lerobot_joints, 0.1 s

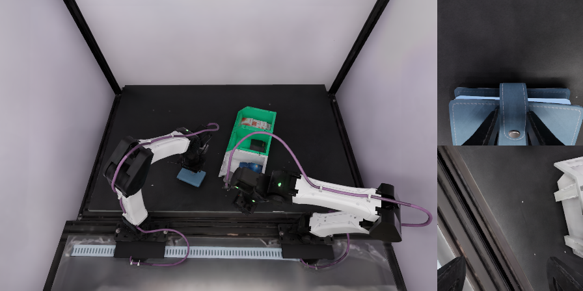R joints 72 66 53 -53 4 10, 93 -57 159, 19 37 -91, 88 -47 0, 61. L joints -35 104 64 -50 -2 -14, 256 128 38, 2 2 -100, -37 -93 -3, 19. Camera -182 -3 965, 51 3 -86, 2 -100 -2
{"right_j1.pos": 72.1, "right_j2.pos": 66.4, "right_j3.pos": 53.3, "right_j4.pos": -52.9, "right_j5.pos": 3.6, "right_j6.pos": 9.6, "right_grip.pos": 70, "left_j1.pos": -35.2, "left_j2.pos": 103.8, "left_j3.pos": 64.0, "left_j4.pos": -49.8, "left_j5.pos": -2.1, "left_j6.pos": -13.5, "left_grip.pos": 22}

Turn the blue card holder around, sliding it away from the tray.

{"right_j1.pos": 72.4, "right_j2.pos": 66.0, "right_j3.pos": 53.4, "right_j4.pos": -53.2, "right_j5.pos": 3.8, "right_j6.pos": 9.4, "right_grip.pos": 69, "left_j1.pos": -36.7, "left_j2.pos": 99.7, "left_j3.pos": 62.0, "left_j4.pos": -48.6, "left_j5.pos": -0.8, "left_j6.pos": 0.0, "left_grip.pos": 7}
